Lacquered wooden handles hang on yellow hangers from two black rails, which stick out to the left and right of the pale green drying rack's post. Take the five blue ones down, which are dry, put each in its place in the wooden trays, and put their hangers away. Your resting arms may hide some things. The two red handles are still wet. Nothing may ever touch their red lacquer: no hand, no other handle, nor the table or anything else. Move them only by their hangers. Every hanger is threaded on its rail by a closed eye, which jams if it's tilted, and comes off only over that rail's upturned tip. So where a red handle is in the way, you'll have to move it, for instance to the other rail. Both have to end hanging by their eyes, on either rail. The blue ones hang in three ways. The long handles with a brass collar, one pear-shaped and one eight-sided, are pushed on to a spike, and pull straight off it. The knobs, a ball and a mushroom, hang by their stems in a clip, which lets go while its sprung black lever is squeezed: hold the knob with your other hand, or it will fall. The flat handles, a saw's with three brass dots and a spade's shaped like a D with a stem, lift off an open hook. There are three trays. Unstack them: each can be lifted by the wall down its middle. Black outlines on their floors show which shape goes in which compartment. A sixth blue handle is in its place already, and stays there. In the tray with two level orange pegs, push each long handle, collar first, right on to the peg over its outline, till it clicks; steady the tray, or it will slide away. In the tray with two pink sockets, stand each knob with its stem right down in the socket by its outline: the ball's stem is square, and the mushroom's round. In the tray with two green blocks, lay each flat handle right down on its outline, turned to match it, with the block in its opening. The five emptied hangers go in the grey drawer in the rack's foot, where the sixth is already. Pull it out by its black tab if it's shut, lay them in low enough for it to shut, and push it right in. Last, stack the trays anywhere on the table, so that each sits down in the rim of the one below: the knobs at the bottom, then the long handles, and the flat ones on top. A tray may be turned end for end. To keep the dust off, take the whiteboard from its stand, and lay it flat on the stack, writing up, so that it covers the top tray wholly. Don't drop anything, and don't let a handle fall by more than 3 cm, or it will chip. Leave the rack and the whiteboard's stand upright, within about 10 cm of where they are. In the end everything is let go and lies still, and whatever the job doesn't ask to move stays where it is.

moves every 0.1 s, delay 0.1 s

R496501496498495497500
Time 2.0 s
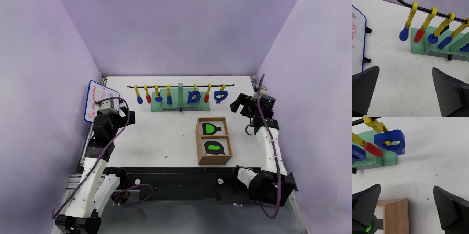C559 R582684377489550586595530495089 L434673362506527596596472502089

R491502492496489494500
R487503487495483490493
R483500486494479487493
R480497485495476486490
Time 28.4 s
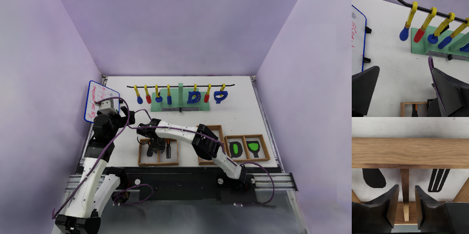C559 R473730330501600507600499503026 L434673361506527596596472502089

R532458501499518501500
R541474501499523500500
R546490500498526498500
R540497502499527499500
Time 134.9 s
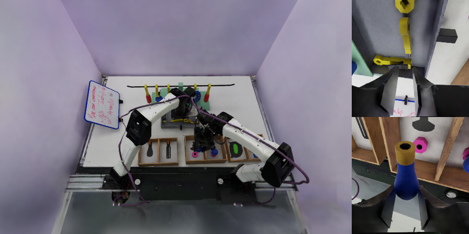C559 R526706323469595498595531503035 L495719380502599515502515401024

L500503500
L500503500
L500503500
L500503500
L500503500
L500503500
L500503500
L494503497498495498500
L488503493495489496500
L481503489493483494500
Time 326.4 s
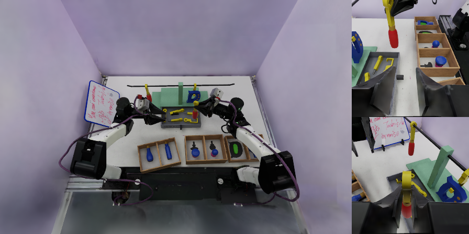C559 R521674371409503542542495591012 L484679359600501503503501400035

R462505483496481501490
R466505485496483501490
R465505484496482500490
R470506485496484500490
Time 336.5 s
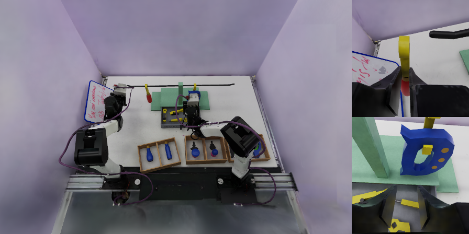C559 R519710399498522598600498503034 L417691409498508600596527500012

L511484506508500501490
L510485506508499501490
R499502499 L507485505507499501490
R499502499 L504484504507499501490
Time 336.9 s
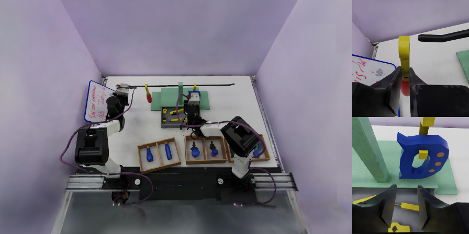C559 R520708400499520598600500501034 L420691410499507600596528499012

R499502499 L502484504507499501490
R499502499 L502484504507499500490
R499502499 L503484504507499500490
R499502499 L503485504507500500490
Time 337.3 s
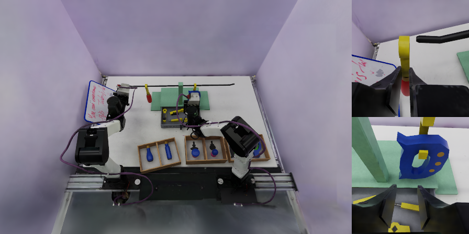C559 R520708400499520598600500501034 L420690410498506600596528500012

R499502499 L502488503505500500490
L501492502504500500490
L500495501
L500498501
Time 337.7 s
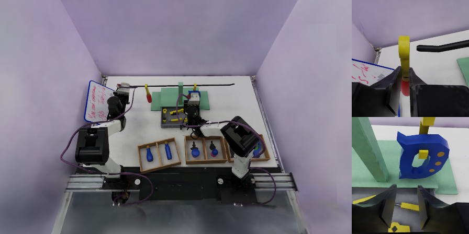C559 R520708400499520598600500501034 L421687410498500600596528502012

hold
L500502500
L501502500
L500502500
L500502500
L500502500
L500502499
L500503499
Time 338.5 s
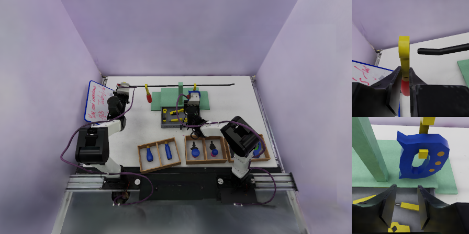C559 R520709400499521598600499501034 L421687411498499600596528502012

L500503499
L502503498
L504503496501501500490
L504504496
L503504496
L502504496
L501505496
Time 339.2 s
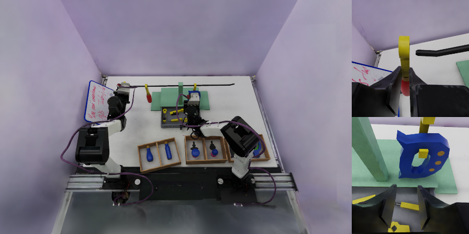C559 R520709400499521598600499501034 L422686411498498600596528502012

L501506496
L501506496
L501506496
L501506497
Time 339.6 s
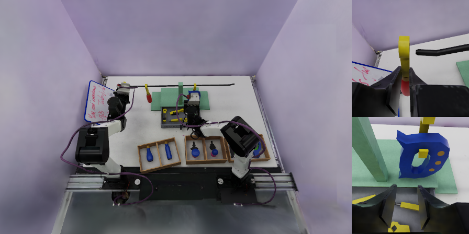C559 R520709400499521598600499501034 L422686410498498600596528502012

L501503498
hold
hold
hold
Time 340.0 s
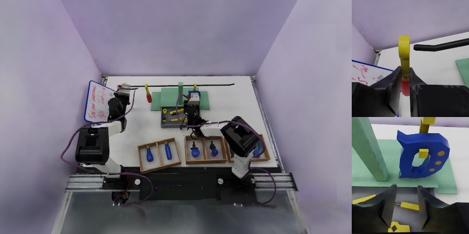C559 R520709400499521598600499501034 L422687410499498600596528502012

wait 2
L503501500499499500505
L506502499
L508503499
L507504500
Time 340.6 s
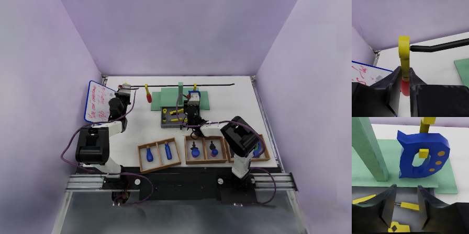C559 R520709400499521598600499501034 L423687410499498600596528502012

L507505500500499498500
L510505500
L511505500500499496500
L511504500500498494500
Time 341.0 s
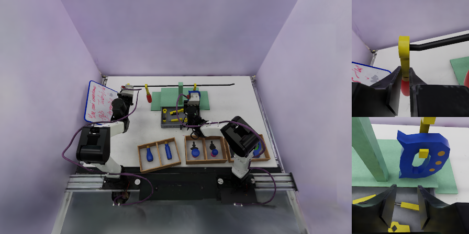C559 R520709400499521598600499501034 L427689410500499600596528501012

L513504501500498492500
L513504501500498492500
L512502501501498492500
L510501501501498493500
